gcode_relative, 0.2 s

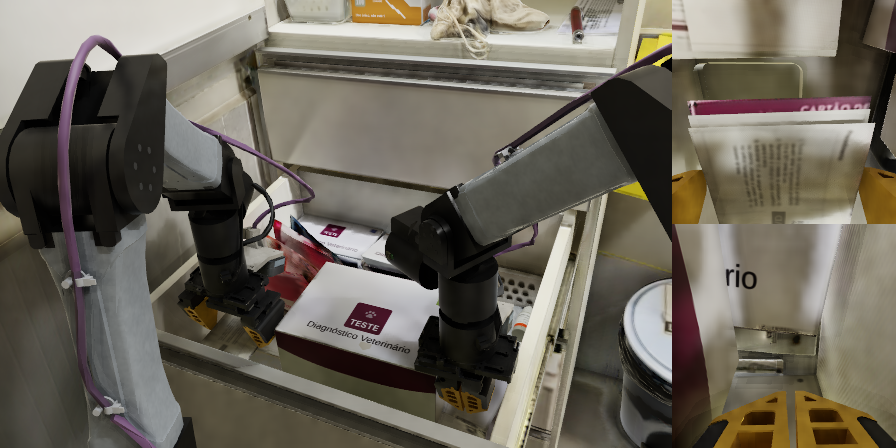R 215 -38 -298, -1 -3 -100, -28 -96 4, 0. L 306 264 -296, 2 3 -100, -29 -96 -4, 74. Camera -241 -10 239, 82 18 -54, 16 -98 -9

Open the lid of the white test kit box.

T1 G91 G1 X3.0 Y5.9 Z0.8
T2 G91 G1 X-2.7 Y-3.9 Z-0.5 A0.0 B0.0 C0.0 S60.1
